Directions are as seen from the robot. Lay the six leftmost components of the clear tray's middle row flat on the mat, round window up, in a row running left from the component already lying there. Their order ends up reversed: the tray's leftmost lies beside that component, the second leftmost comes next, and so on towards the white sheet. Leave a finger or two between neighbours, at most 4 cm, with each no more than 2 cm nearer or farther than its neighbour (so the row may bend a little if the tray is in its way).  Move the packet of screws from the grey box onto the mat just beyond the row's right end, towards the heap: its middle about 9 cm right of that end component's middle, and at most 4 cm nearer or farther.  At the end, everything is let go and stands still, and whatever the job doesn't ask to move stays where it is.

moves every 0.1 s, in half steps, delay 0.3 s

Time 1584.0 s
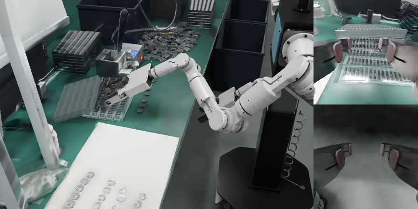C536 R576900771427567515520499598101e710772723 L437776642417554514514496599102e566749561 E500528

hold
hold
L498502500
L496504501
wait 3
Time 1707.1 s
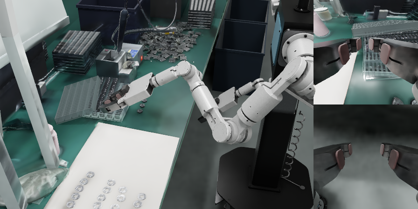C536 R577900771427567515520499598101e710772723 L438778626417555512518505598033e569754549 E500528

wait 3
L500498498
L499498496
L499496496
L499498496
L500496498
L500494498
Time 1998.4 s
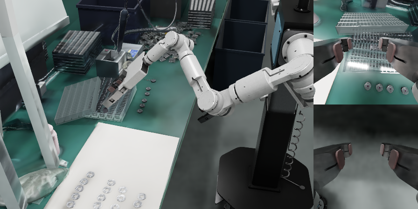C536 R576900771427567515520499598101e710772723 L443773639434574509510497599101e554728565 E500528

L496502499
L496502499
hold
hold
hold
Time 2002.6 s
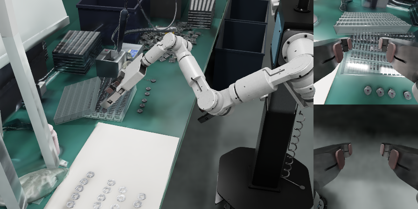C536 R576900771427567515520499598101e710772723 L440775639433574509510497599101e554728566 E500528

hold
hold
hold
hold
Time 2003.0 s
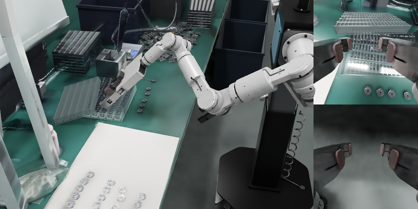C536 R576900771427567515520499598101e710772723 L440775639434574509510497599101e554727566 E500528

L498498500
L496498499
L496498499
L496498501
L496496501
L496496501
hold
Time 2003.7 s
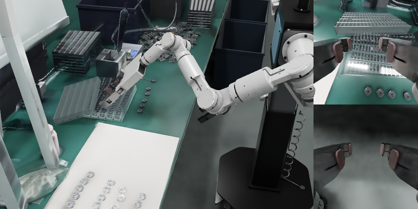C536 R576900771427567515520499598101e710772723 L439775639434574509510497599101e553726566 E500528

hold
hold
hold
L500496500
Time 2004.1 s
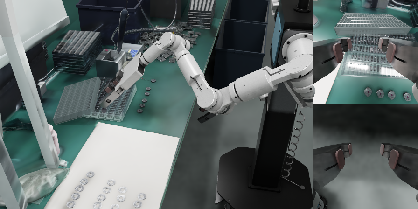C536 R576900771427567515520499598101e710772723 L439774639434574509510497599101e553726566 E500528

L500494500
L502492500501500506500
L502490498502500512500
L503496495503500516500
L505500493504500518500
L507504495501500516500
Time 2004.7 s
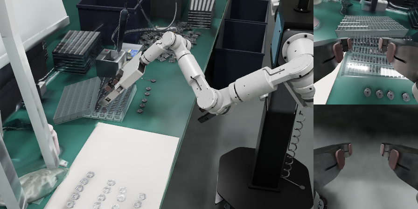C536 R576900771427567515520499598101e710772723 L439772640430571510510497599101e554729564 E500528

L505506495501500514500
L505504495502500512500
L505504495502500508500e529540502
L504504497501500506500e531540510
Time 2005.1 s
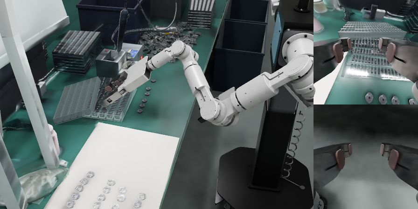C536 R576900771427567515520499598101e710772723 L439771638421561511511496599101e559739559 E500528

L504508497503500505500
L502504498
hold
hold
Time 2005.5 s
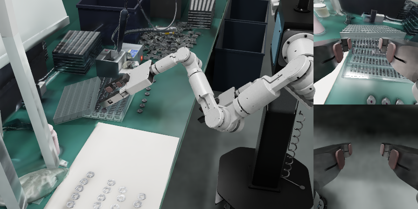C536 R576900771427567515520499598101e710772723 L440772638418556512511496599101e562744558 E500528

hold
L500504502498500492500
L500506502497500484500
L499498504498500488500
L499498504498500490500
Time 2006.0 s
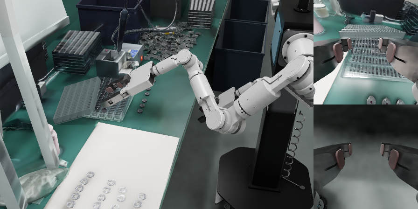C536 R576900771427567515519499598101e710772723 L441773638420559512511495599101e562744558 E500528

L501500504498500488500
L498500502500500488500
L498498502500500490500
L500500502498500490500
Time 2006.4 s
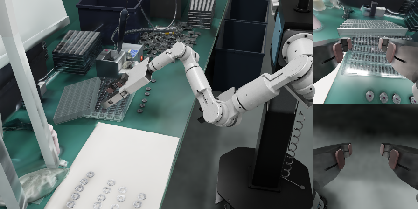C536 R576900771427567515519499598101e710772723 L441774638426566511511496599101e559738562 E500528

L499502504498500490500
L499502504498500490500
L500500502499500494500e483468497
L498498502e485480487
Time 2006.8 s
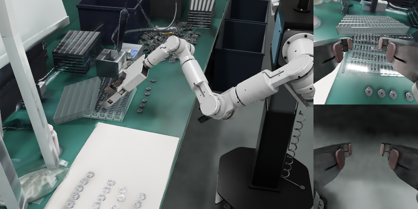C536 R576900771427567515519499598101e710772723 L441774639432573510511496599101e556732565 E500528

L498500498
L498504500
L500504500
L500504500
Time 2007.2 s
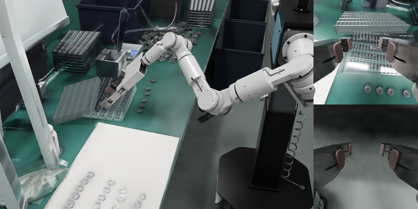C536 R576900771427567515519499598101e710772723 L441774639434574510511497599101e554728566 E500528

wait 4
L500502498
L500504498
L498504498
L498504500
L498502500
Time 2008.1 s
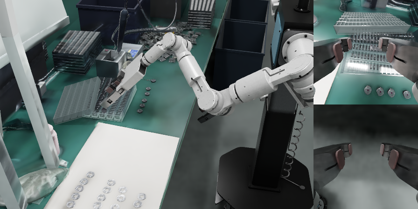C536 R576900771427567515519499598101e710772723 L441775639434574510511497599101e554728566 E500528

L498502500
L496502499
L496502501e495490495
Le493490495
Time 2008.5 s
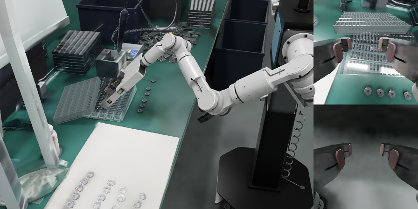C536 R576900771427567515519499598101e710772723 L440775639433574510511497599101e554728565 E500528

L495498497
hold
hold
hold
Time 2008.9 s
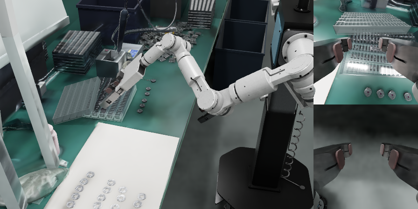C536 R576900771427567515519499598101e710772723 L439775639433574510511496599101e553727565 E500528

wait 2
L498498500
L498496500
L498496500
L498496500
L498496500
